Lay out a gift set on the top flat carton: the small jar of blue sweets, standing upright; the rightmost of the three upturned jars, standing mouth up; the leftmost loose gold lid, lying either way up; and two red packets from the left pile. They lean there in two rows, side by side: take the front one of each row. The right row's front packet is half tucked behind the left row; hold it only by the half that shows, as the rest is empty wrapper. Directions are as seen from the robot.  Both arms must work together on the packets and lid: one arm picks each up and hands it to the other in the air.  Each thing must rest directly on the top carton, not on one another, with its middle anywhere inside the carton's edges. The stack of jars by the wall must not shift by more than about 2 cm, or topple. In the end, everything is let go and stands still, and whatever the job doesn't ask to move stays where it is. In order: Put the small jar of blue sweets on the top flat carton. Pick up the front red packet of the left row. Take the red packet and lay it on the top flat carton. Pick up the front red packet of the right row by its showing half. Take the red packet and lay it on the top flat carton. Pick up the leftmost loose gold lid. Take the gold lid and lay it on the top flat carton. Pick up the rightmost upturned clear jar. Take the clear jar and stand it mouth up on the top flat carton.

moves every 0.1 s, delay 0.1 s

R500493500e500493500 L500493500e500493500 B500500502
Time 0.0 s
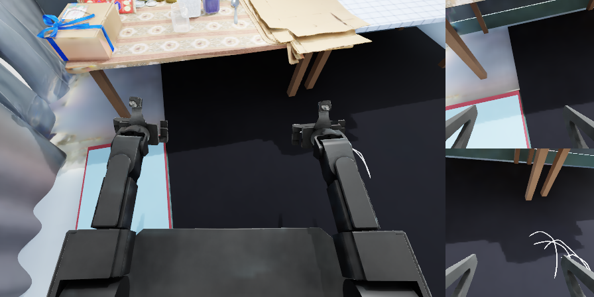C560 R572632352508553584599485500099e579608235 L439629354492552585599513502100e434608235

R501486501e500486501 L502488499e500486499
R502479500e500479501 L502481499e500480499
R501473501e500474501 L501475499e500474499
R501469501e500469501 L500471499e500470499
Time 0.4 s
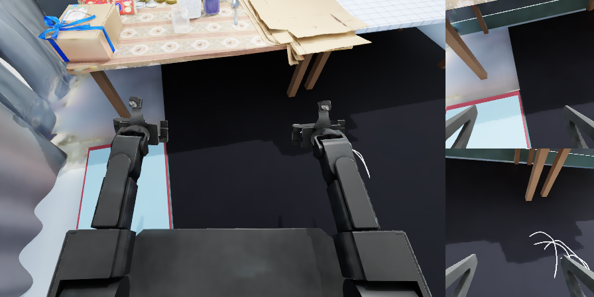C559 R572630352508553584599485501099e580606235 L439627353491552585599513502100e435606234

R500465501e500465501 L501467499e500466499
R501461501e500462501 L501464499e500462499
R501457502e500458501 L501459500e500458499
R501457502e499454501 L501459500e501454499
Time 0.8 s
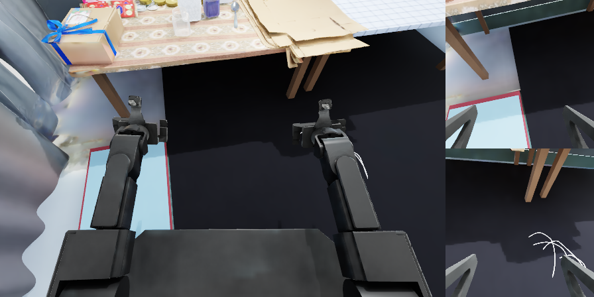C560 R569629347508554584599485501099e577607230 L436627347491553584599513503100e432607230

R501457502e499450501 L501459501e502450499
R502457502e499446500 L502460501e503446499
R503457502e498442500 L502459502e503443499
R503457503e497439500 L502458502e504439499
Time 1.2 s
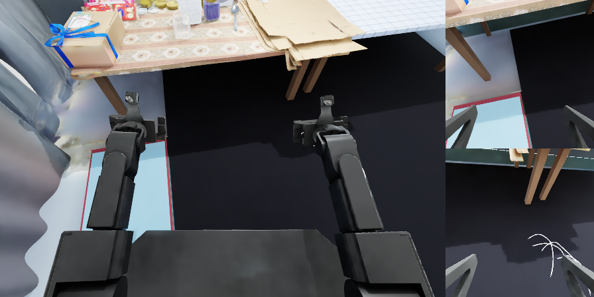C560 R572624350509554583599485500099e580606233 L439622352492553584599513502100e432606234

R503456503e496435499 L503456502e505435499
R502462503e495438499 L502462503e506439499
R502468504e494442499 L503469504e508442499
R502467503e493438499 L502469503e509438498
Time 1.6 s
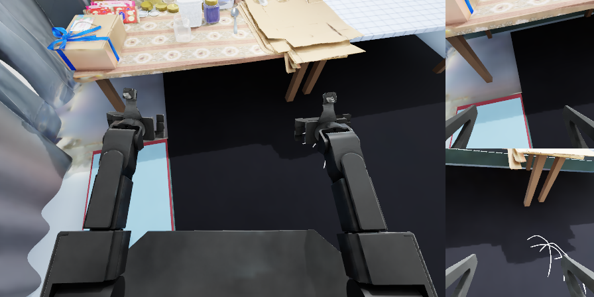C560 R575625350508554584599485500099e584608233 L442622352492552585599513502100e435608235

R502471503e493441499 L502472502e509441498
R503466503e493437499 L502467503e509437498
R503469503e493440499 L502471502e509440498
R502465503e493436499 L501467503e509436498
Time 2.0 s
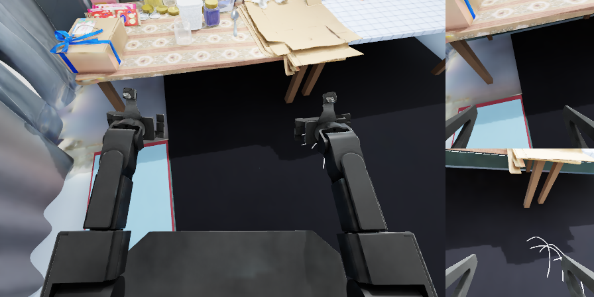C560 R572622349508554584599485500099e581606233 L439619351491553585599513502100e433606234

R503468503e493439499 L501470502e509439498
R502471504e493442499 L502473503e509442498
R503468503e493438499 L501470502e509438498
R503470503e493441499 L502472502e509441498
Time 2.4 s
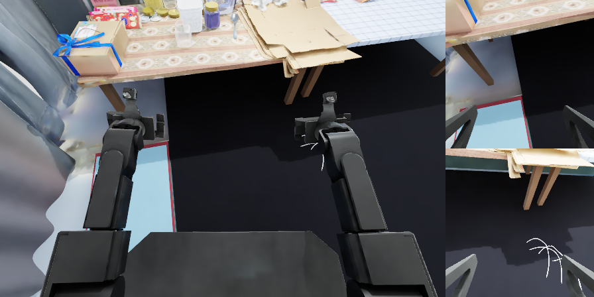C561 R576626344509554584599485499099e584609227 L444623347493552585599513501100e435609230

R503466503e493437499 L501468502e509437498
R503470503e493440499 L502471502e509440498
R503465503e493436499 L501467502e509436498
R503469503e493439499 L502471502e509439498
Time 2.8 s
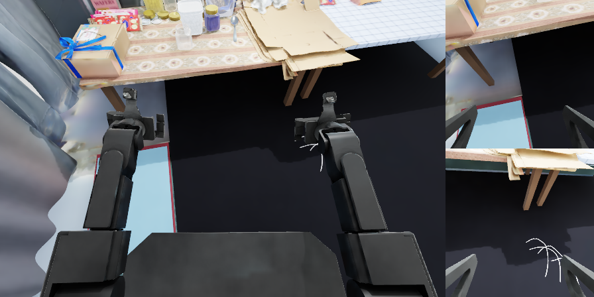C560 R571621346508554584599485500099e580605230 L438618348492553584599513502100e431605231

R503471504e493442499 L502473503e509442498
R503468503e493438499 L502470502e509438498
R503471503e493441499 L502472502e509441498
R503466503e493437499 L502468502e509437498
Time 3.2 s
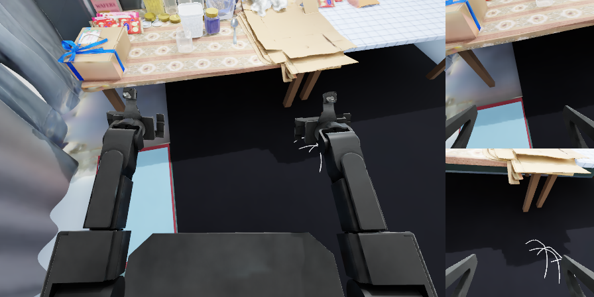C559 R567622352509554584599485499099e576606235 L435619354492552585599513501100e427606237

R503470503e493440499 L502471502e508440498
R503466503e493436499 L502467503e509436498
R503469503e493439499 L502471502e509439498
R503472504e493442499 L502473503e509442498
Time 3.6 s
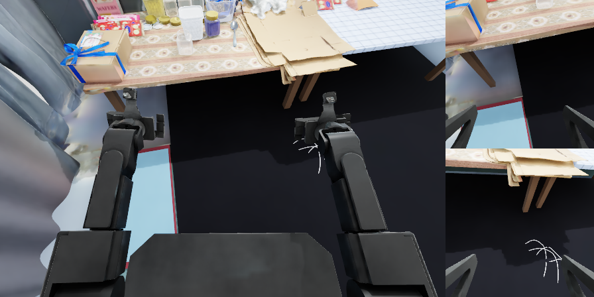C559 R569622349508554584599485500099e579605232 L436619349491553584599513502100e430605233

R503468503e493438499 L501470502e509438498
R503471502e493441499 L502472502e509441498
R503466503e493437499 L501468502e509437498
R503470503e493440499 L502471502e509440498
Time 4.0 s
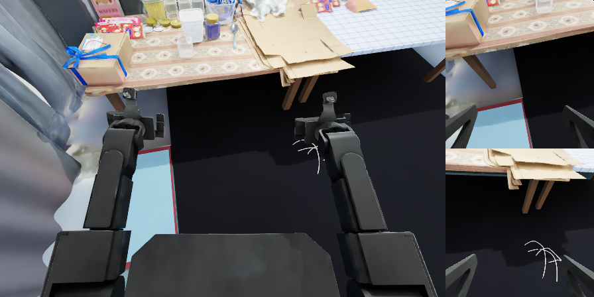C559 R572623348508554584599485500099e581607232 L440620350492552585599513502100e432607233

R503468503e493438499 L501470502e509439498
R503472503e493441499 L502473502e509442498
R503474503e493444499 L501476502e509445498
R503477503e493447499 L501479502e508448498
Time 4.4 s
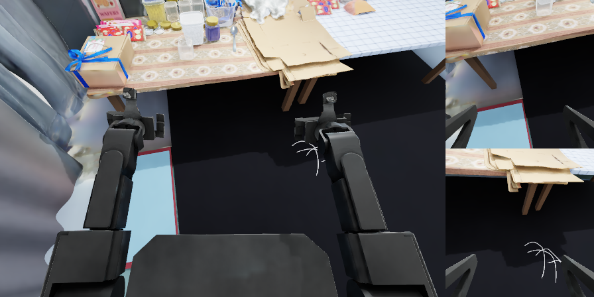C560 R572624347508553584599485500099e582608230 L440621348492552585599513502100e433608231

R503481502e493450499 L502483501e508451498
R502482501e493453499 L502483500e508454498
R502482501e494456499 L501483500e508456498
R502482501e494459499 L501483500e507459498
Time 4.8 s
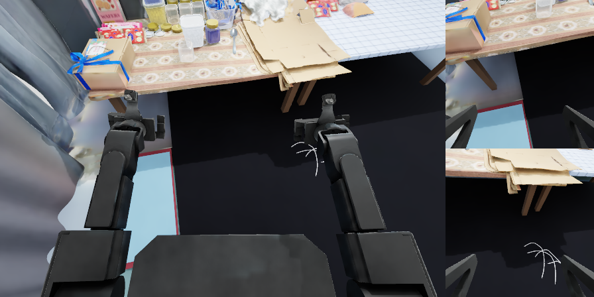C560 R570623348508553584599485501099e580604231 L437620349491552585599513502100e431604232

R501483501e494462499 L502484500e507462498
R501482501e494465499 L503484500e507465498
R500482501e494468500 L502484499e506468498
R498483501e495471500 L501484499e504470498
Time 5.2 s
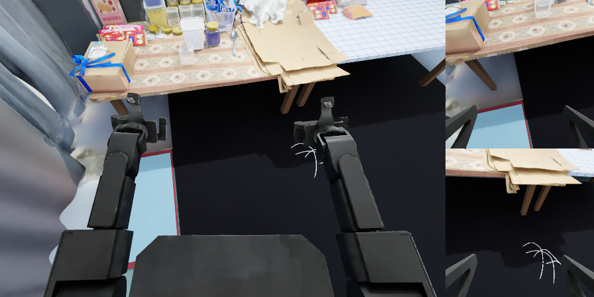C560 R572629349508553584599484501099e580608232 L439626350492552585599513501100e433608232

R499483500e496473500 L499484499e503473498
R500483500e498476500 L499484500e502476499
R500483500e499479500 L499484500e502479499
R500484500e499481500 L499484500e501482499
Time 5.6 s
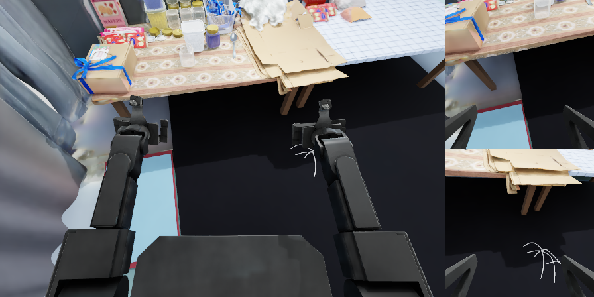C560 R573634350509554584599485500099e580610232 L441631352493552585599513501100e434610234

R499487500e499484500 L499487499e501484499
R500490500e499487500 L499490500e500487499
R499493500e499491500 L499492500e500490499
R500495500 L499495500
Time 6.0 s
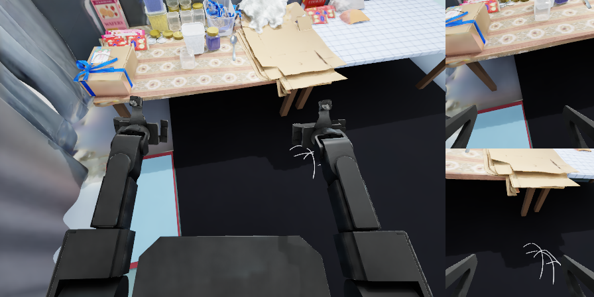C559 R576624350509554584599485500099e583601233 L444621352493552585599513501100e437601234

R499497501 L499497500
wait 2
R499498501
R499498501
R501495493498498500472 L497496492498502500470
R503492485496496500472 L494493483495504500470
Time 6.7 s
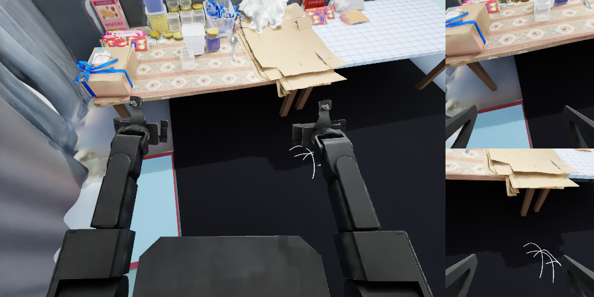C560 R573629348508556583599485500086e582605230 L442626351495554584599512499086e432605232

R510482469493491500485 L486484465492508501484
R520481451488488499500 L476479451489511503500
R529474444487488497500 L471472444488513504500
R523469446487487498500 L475469444488514503500
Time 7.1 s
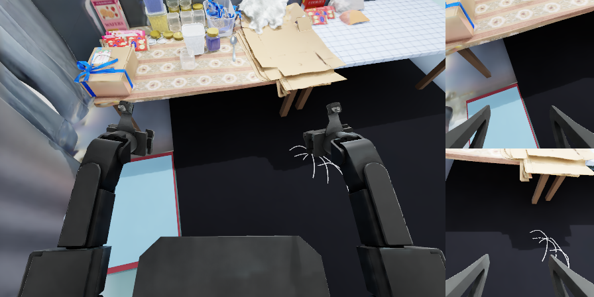C560 R576624332494570571598490519070e592601222 L438622333509570571598508480069e421601223

R519467447489485498500 L475467444488514504500
R520470446488485497500 L475470443487514504500
R521474447487487496500 L476472446488514505500
R518474450488487498500 L478475448488513504500
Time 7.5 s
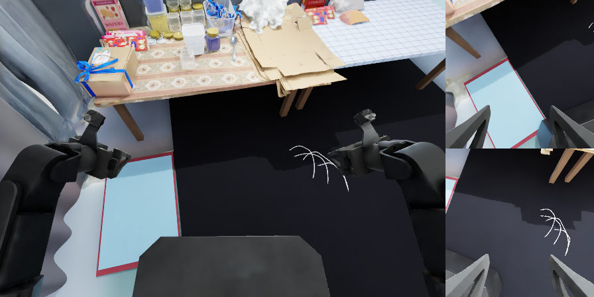C560 R582613311480583552592497540070e609591212 L430611310521583552591502459069e403589211

R513481462491490498500 L483481461491510503500
R512488474494493496500e537461489 L487487474494506504500e464459487
R503494486497496499500e525473495 L495493488498503501500e475472495
R504499490497497496500 L498498492498504503500
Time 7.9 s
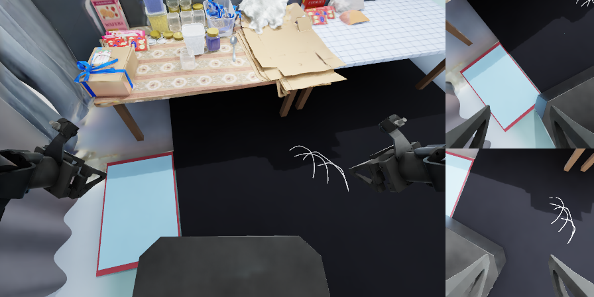C560 R587607301477588543587498549070e620581207 L423605299521588543587502451069e391578205

R497501495 L505502496
R496501496 L506502497
R496501496 L505502497
R496501496 L505502497
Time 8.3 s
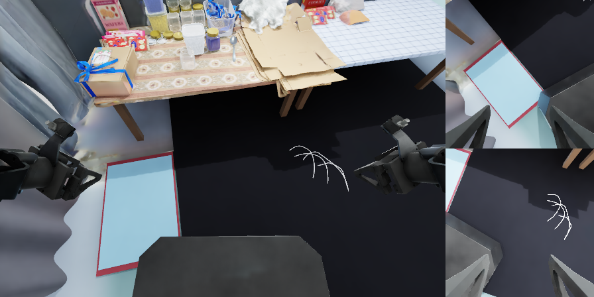C560 R587607301478588542587498549070e623578207 L423605299522588542587501451069e388575205

R497502496 L503501498
R498502497 L502500498
R499501498 L501500498
hold
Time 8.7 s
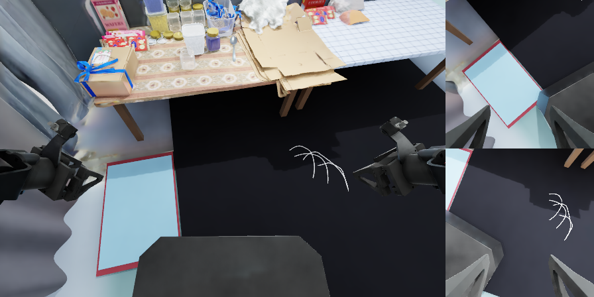C560 R586607300477588541587499550070e623578206 L424605299523588542587501450069e388575205

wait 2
B505500500
B510501500
B515501500
B519501500
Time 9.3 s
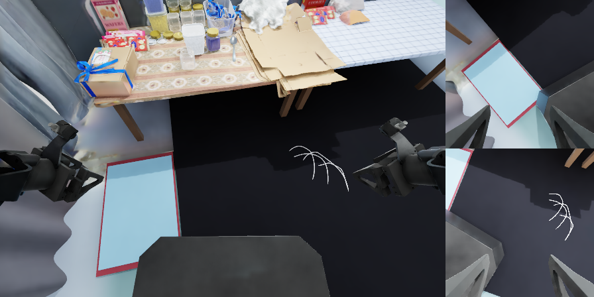C560 R586608300477588541587499550070e623578207 L424606299523588541587501450069e388575206

B521501500
B521501500
B521501500
B521502500
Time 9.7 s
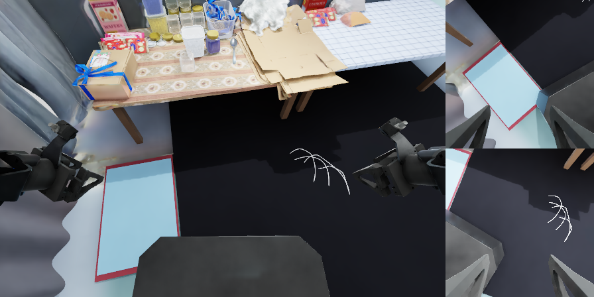C560 R588610299477588541586499550070e625580205 L426608297523588541587501450069e390577203

B521502500
B521502500
B521502500
B521502500
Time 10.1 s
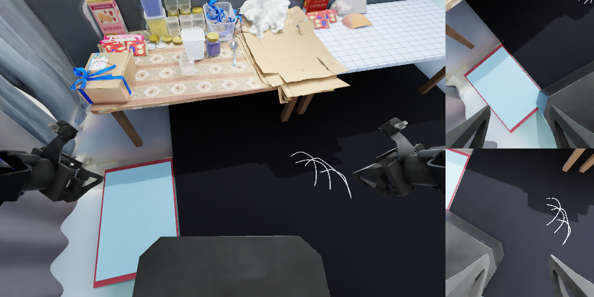C560 R583608295477588541587499550070e620578202 L421606294523588541586501450069e385575201

B521502500
B521502500
B521502500
B521502500
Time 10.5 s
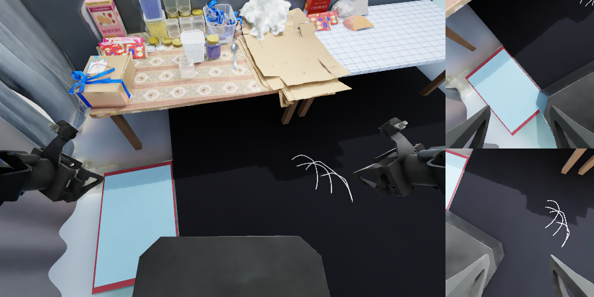C560 R586610302476588541586499551070e624580209 L424608298522588542587501451069e389577203

B521501500
B521501500
B521501500
B521502500
